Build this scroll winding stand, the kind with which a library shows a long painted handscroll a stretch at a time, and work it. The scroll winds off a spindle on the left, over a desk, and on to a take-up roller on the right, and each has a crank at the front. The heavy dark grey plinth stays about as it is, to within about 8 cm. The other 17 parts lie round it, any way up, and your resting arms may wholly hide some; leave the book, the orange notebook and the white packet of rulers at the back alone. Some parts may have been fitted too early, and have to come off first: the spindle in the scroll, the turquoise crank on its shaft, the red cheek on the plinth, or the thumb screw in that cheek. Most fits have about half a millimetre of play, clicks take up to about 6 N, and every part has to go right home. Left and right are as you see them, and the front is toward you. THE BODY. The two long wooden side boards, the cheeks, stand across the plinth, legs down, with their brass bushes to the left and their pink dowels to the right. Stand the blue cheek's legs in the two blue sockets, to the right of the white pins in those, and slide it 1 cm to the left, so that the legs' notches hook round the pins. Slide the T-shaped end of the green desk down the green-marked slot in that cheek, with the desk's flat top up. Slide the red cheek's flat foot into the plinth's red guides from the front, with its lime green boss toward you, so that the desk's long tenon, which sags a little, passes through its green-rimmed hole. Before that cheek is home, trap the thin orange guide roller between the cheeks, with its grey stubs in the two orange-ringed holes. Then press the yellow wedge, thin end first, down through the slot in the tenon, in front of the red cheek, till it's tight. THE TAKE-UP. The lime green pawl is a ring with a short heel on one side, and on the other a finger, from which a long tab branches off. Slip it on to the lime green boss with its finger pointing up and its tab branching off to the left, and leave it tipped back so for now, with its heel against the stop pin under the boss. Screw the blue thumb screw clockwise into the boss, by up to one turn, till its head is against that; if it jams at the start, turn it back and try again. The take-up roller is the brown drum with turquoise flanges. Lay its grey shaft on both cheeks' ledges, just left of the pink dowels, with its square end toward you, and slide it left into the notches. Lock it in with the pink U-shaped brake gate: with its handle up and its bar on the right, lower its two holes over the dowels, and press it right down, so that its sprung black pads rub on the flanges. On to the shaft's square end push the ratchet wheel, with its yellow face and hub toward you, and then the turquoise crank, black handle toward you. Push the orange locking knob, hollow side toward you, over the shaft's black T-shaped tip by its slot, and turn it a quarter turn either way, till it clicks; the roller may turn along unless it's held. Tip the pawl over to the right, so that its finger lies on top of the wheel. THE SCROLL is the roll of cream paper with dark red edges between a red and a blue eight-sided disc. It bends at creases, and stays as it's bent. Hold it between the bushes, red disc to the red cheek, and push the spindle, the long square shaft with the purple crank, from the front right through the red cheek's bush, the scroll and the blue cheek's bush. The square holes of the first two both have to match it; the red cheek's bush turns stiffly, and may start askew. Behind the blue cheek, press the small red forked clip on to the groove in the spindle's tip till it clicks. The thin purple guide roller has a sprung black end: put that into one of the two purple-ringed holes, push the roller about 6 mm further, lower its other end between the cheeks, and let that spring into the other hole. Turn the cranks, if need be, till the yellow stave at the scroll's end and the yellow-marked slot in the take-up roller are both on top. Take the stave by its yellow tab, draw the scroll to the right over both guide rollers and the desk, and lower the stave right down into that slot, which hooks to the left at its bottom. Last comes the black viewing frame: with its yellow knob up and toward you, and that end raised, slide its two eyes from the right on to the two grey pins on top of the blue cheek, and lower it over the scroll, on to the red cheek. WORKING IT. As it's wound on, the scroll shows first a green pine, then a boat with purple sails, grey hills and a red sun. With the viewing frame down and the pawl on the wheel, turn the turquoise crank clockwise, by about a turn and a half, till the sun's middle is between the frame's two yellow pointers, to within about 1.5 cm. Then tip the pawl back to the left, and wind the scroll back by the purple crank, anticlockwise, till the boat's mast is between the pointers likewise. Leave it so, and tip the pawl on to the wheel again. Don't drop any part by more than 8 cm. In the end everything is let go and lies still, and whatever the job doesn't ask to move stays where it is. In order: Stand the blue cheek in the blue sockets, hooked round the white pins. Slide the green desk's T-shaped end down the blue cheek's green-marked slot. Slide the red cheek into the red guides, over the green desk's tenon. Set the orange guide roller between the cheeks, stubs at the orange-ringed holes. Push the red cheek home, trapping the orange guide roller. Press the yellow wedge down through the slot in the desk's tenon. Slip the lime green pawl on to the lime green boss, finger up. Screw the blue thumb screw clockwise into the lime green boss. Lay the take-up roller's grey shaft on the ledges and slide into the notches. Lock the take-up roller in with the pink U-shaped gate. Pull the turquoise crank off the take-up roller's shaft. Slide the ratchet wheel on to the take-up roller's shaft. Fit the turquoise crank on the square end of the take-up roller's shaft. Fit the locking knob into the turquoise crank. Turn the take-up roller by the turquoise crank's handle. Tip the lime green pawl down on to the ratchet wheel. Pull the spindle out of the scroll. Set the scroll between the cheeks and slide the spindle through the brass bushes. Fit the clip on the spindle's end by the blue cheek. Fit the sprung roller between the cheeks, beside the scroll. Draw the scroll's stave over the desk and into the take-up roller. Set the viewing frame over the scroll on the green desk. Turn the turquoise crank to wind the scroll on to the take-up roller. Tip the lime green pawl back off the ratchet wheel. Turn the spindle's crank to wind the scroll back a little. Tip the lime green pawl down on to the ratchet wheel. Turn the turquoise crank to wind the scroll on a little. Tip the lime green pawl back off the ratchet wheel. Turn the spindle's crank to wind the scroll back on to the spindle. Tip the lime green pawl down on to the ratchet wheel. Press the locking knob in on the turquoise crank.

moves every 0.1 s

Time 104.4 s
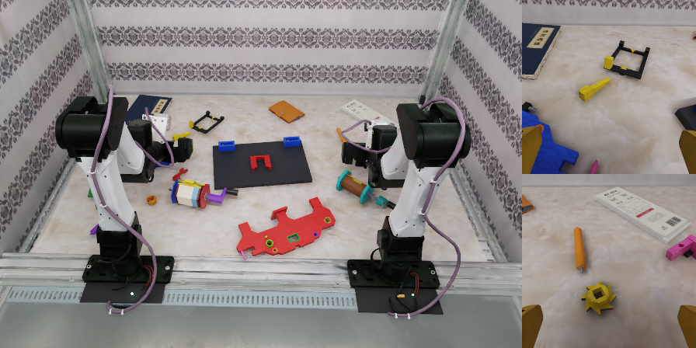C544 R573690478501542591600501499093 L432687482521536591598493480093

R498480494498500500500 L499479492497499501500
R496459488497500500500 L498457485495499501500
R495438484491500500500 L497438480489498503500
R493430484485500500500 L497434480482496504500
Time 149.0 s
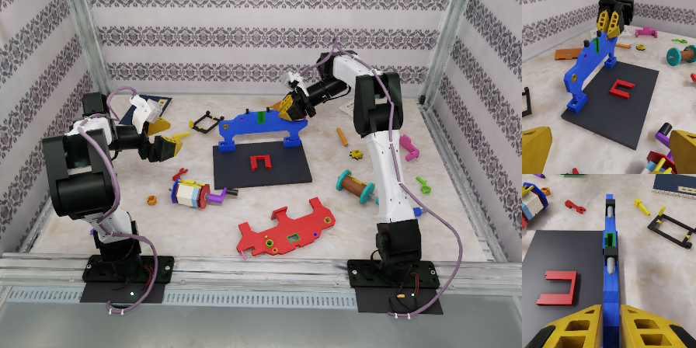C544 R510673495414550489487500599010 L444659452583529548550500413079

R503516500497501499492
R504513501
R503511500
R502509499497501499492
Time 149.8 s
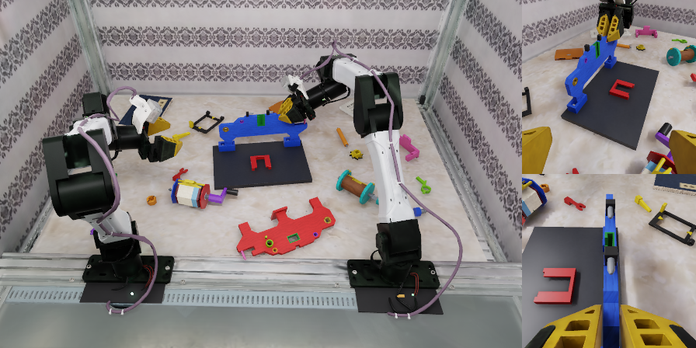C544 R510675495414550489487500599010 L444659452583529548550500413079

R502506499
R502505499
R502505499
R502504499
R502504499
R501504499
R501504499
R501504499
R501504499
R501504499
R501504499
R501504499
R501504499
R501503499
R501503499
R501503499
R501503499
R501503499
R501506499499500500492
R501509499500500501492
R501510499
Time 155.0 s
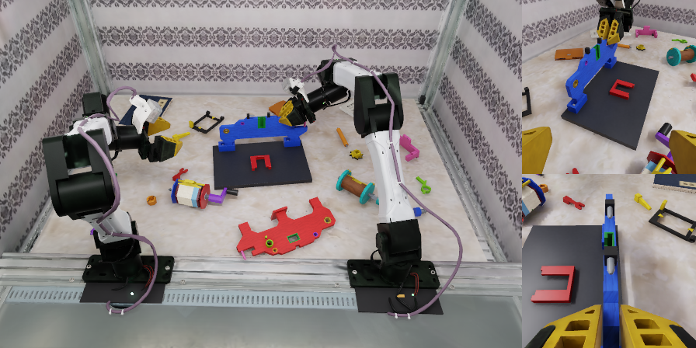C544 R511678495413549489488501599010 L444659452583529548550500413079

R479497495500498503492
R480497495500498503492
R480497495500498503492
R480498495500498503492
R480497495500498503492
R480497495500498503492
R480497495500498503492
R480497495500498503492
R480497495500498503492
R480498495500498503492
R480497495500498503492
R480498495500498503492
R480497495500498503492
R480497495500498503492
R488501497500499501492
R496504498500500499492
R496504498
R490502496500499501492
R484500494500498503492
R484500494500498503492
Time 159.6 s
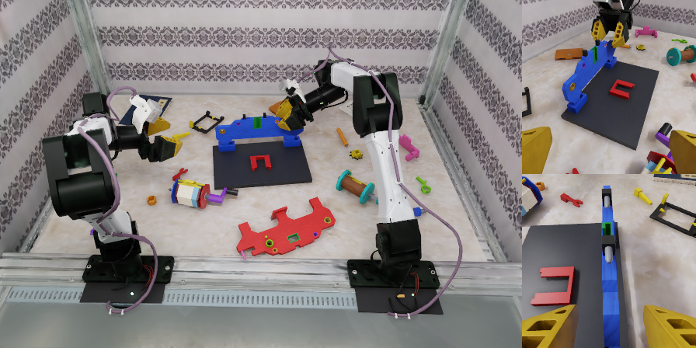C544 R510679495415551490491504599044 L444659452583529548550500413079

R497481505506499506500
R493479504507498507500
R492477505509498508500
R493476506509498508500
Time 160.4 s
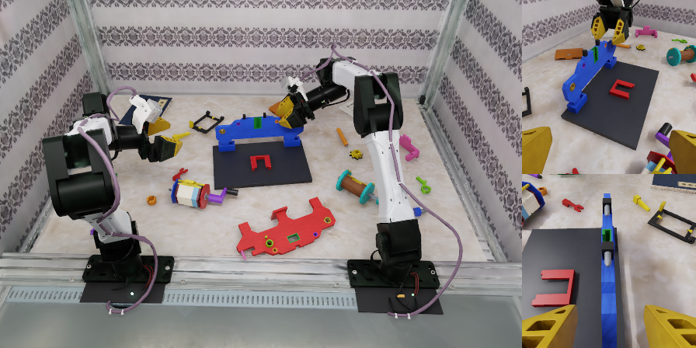C544 R511676495413548490489501599044 L444659452583529548550500413079

R518490485496496500500
R517492494498498500500
R514489505502501501500
R509492507
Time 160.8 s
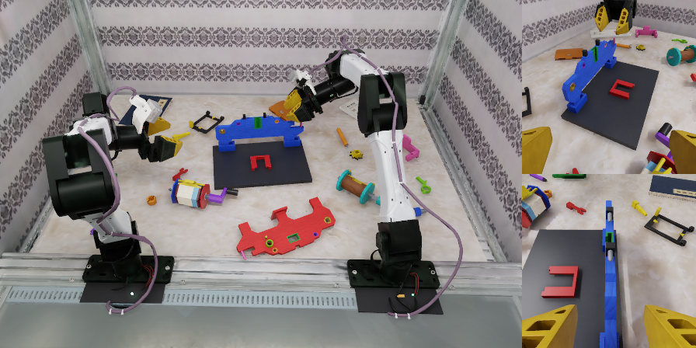C544 R516671496413548491489499599044 L444659452583529548550500413079

R506500503
R502502500
R500502499
R500502499
R500502499
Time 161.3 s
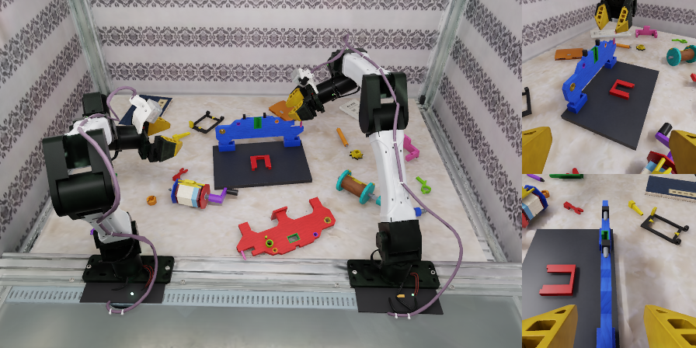C544 R516670496413548492490498599044 L444659452583529548550500413079

R500503499
R500504498
R501505498
R501505499
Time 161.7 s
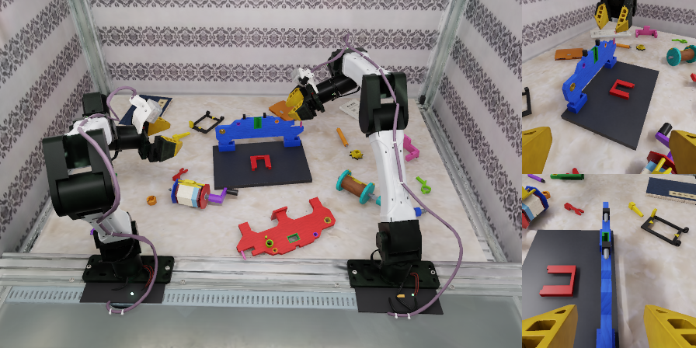C544 R516670496412547491489498599044 L444659452583529548550500413079

R501504499
R500502500
hold
hold
hold
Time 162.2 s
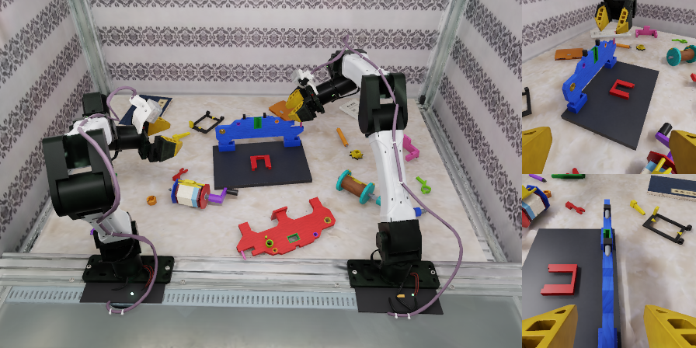C544 R516671496413547490489500599044 L444659452583529548550500413079

L488508498497493502511
L476515496494485503511
L466522493491479505507
L465527489489477505500
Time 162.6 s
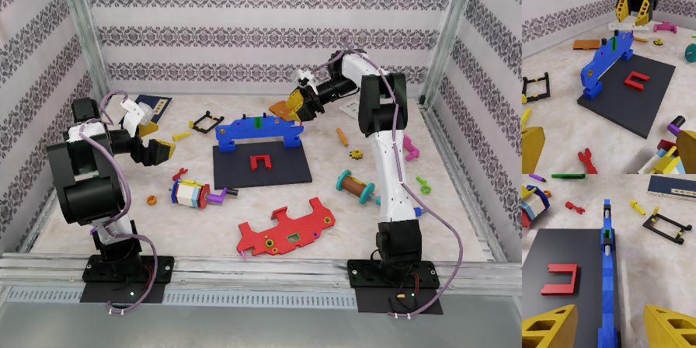C544 R516671496413547490489500599044 L436661452574533559562500422089

L465529489487476505500
L464531488486476504500
L464531488486475504500
L463531488486475504500
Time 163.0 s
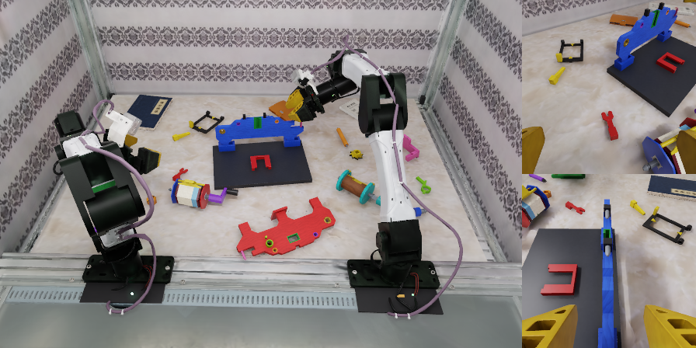C544 R516671496413547490489500599044 L424668449556542572580497440089

L464531488486475504500
L463531488486475504500
L463531488486475503500
L462531488486474504500
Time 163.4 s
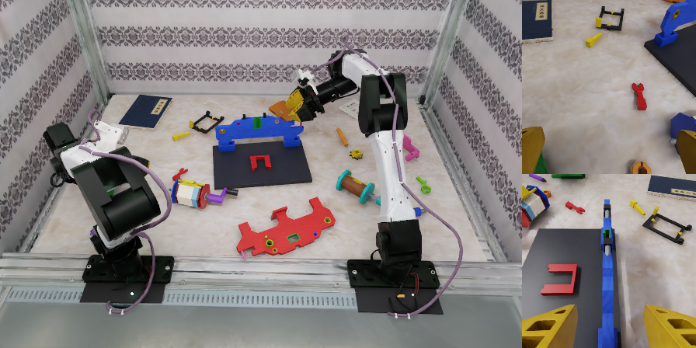C544 R516671496413547490489500599044 L413676446535553577592494462089

L461530488487474504500
L460528489488474506500
L469519493492481505500
L470516495494482506500
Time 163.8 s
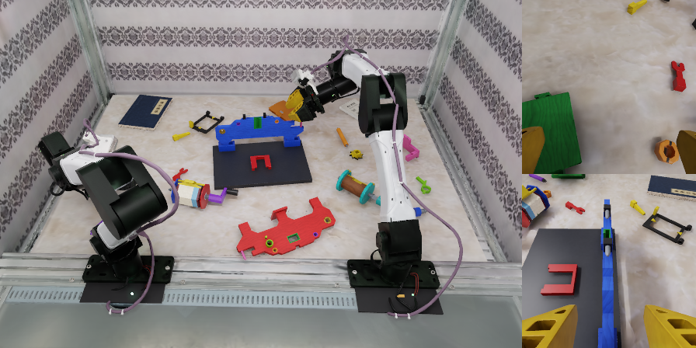C544 R516671496413547490489500599044 L404683443518563576598493483089

L471515496495483506500
L471516495495483506500
L477512497496487505500
L478510497497488505500
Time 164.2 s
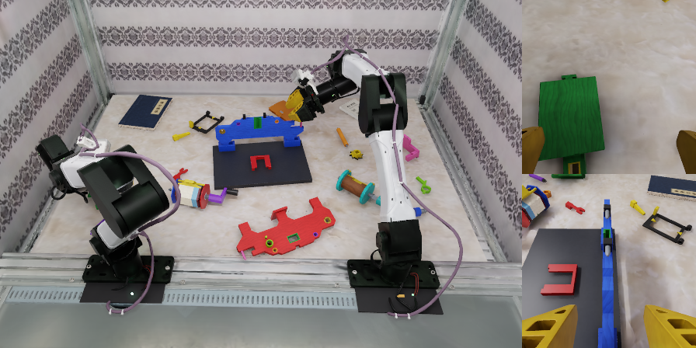C544 R516671496413547490489500599044 L398686441506567574600495496089

L480510498497489504500
L481510497497490504500
L483510497497491504500
L483509497497491504500
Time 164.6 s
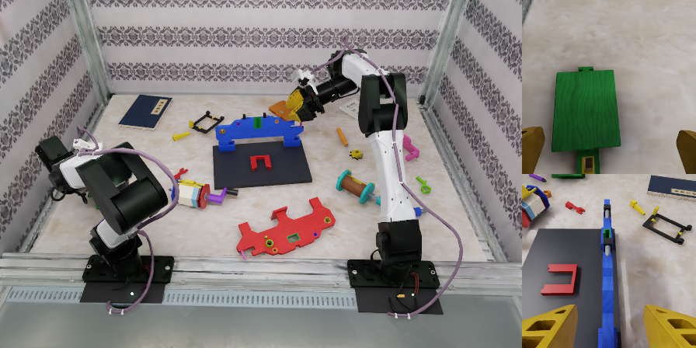C544 R516671496413547490489500599044 L395688441499569572600497504089

L484508497497491504500
L484508497498491504500
L485508498498492504500
L488507498499494503500
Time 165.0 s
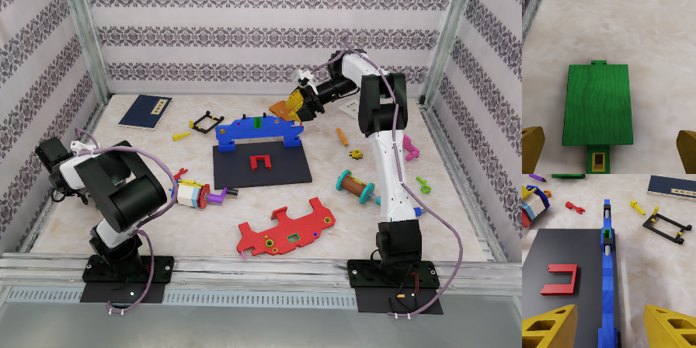C544 R516671496413547490489500599044 L392690440495571570600498509089

L490504499499495503500
L492503499500496503500
L494502499500497503500
L494502500500497503500
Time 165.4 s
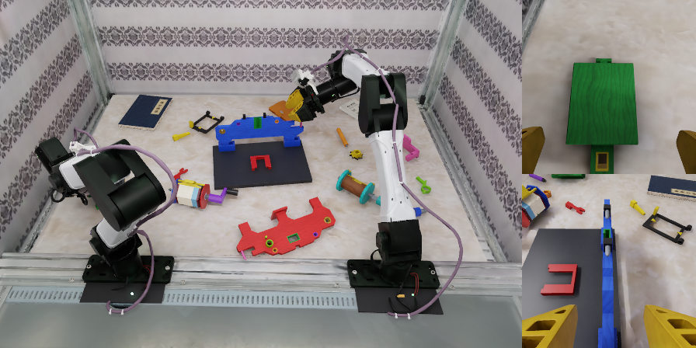C544 R516671496413547490489500599044 L391690440493571570599499511089

L494502499500498503500
L495502500
L497501500
L498500500
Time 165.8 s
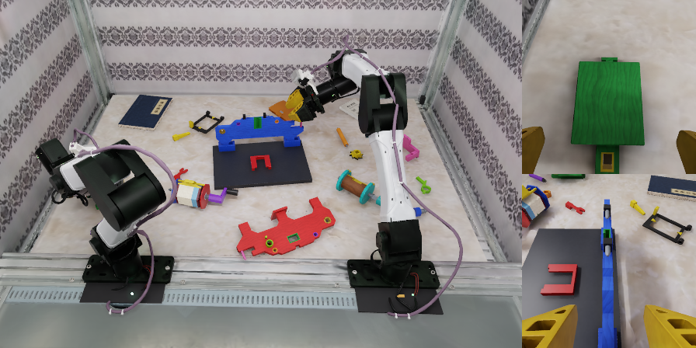C544 R516671496413547490489500599044 L390691440491571569599501513089

hold
hold
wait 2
L492500511504498503500
L484501521508495506500
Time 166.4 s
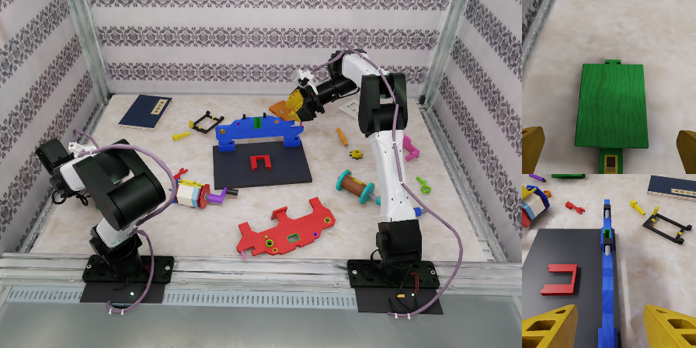C544 R516671496413547490489500599044 L389691441488570570599502514089

L481501527510494507500
L480498530511495508500
L488498524507498505500
L496501517503500502500
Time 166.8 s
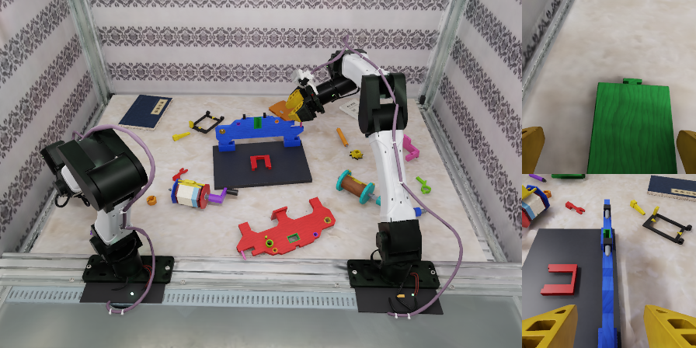C544 R516671496413547490489500599044 L385694446483566573598505519089

L504505510500502499500
L506507506499503498500
L507508505498503498500
L507507504498504498500
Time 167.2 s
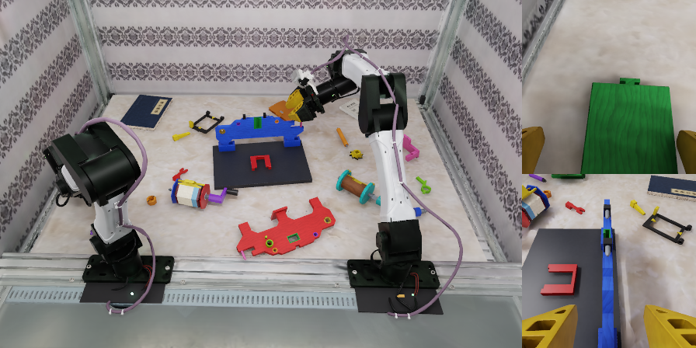C544 R516671496413547490489500599044 L386697447485568572598503518089

L508507504498504498500
L508507504498504498500
L509508504497504498500
L508505504498504498500
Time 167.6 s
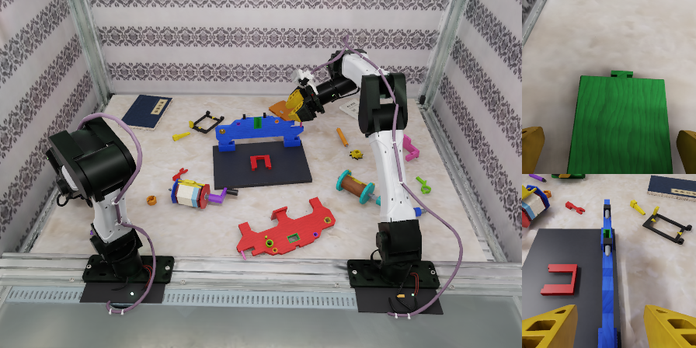C544 R516671496413547490489500599044 L387699447488570570599501516089

L505502504499503499500
L503500504
L503500504
L503499504
L503499504
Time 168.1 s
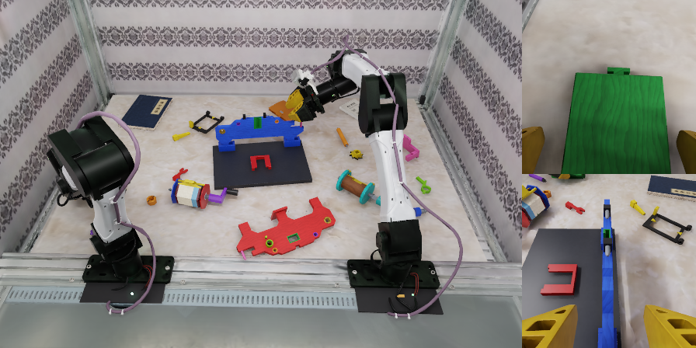C544 R516671496413547490489499599044 L388700447489571570599500515089

L503498504
L501498503
L500497503
L499497502
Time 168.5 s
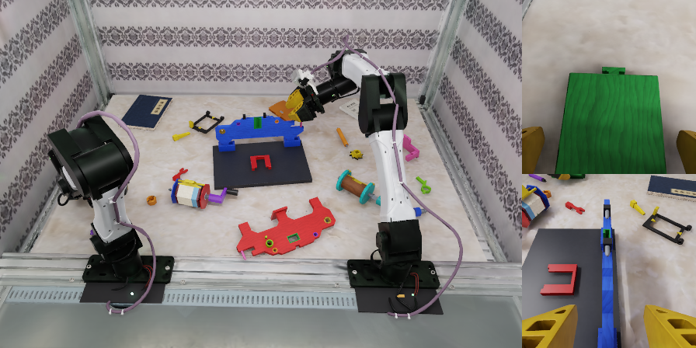C544 R516671496413547490489499599044 L388700448490571570599500514089

L499497503
L500498502
hold
hold
hold
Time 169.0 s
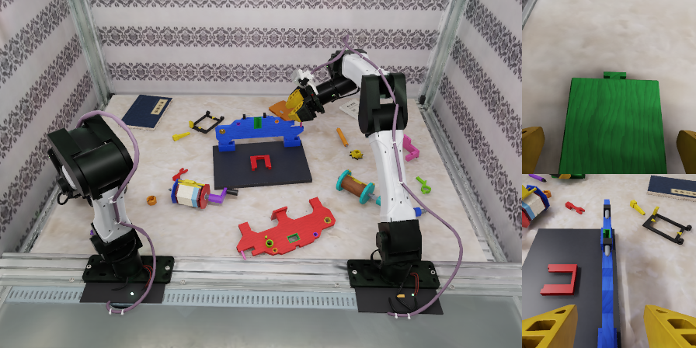C544 R516671496413547490489499599044 L388700448490571570599500514089

L501500500500500500460
L501500500500500500460
L500500500500500500460
L499500499500500500460
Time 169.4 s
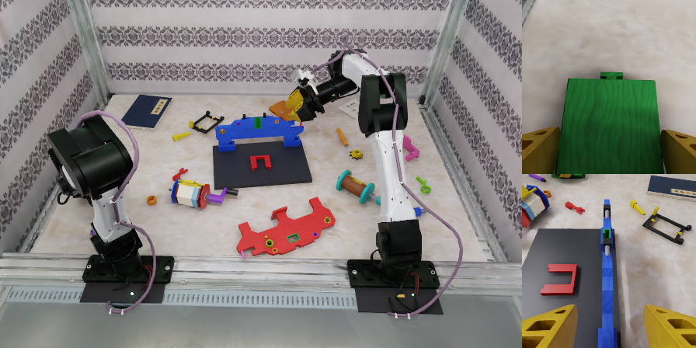C544 R516671496413547490489499599044 L388700448490571570599500514065

L499500499500500500460
L500500500500500500460
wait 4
R507495492500502500500 L500488499
R513490485500505501500 L500475499
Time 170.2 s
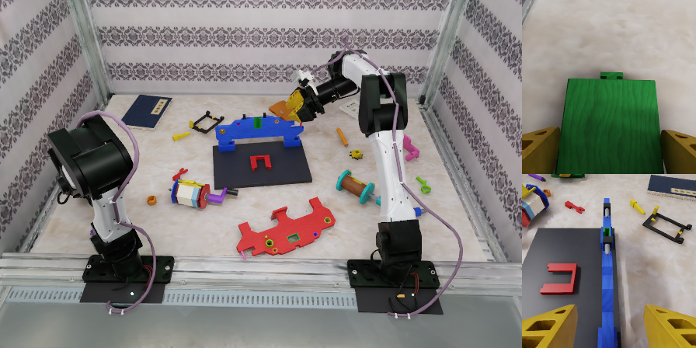C544 R517673495413548490490501599044 L388699448490571570599500514065

R519484477500507502500 L511466503
R521471477504509504500 L523464506
R516468484506507504500 L528477503
R515471483506507505500 L530487500496496496490
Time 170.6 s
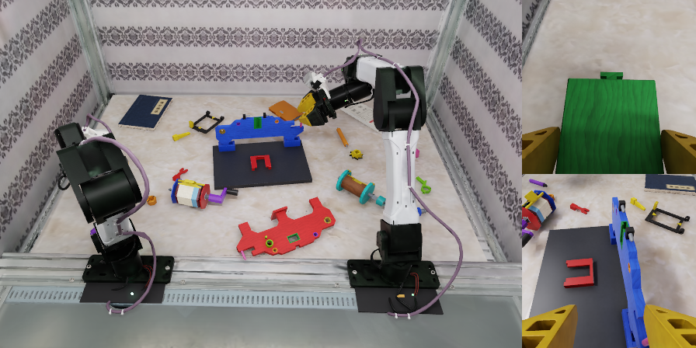C544 R524668488411546498498501600044 L395687452493568573600502508065

R515477482504507505500 L529490500495494496490
R518482475502508505500 L533486503497493498490
R512482483503506504500 L519487502498492499490
R513480482504507504500 L516485503499490500490
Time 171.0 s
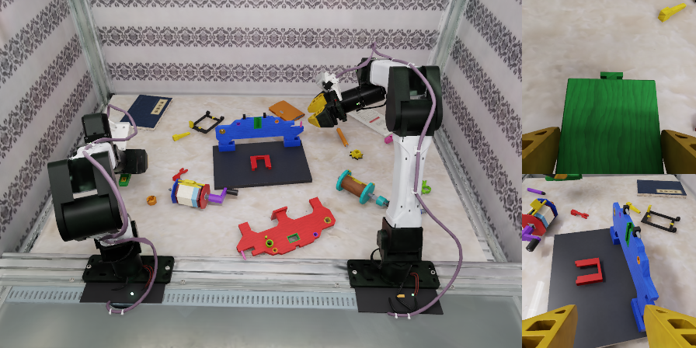C544 R530664482410544505506500600044 L408684455497570572600500505065

R515481479503508505500 L517485504498489500490
R521483471502509505500 L526481507499491500490
R516484480503507505500 L516483505501491500490
R516485479503507505500 L512484505501489500490
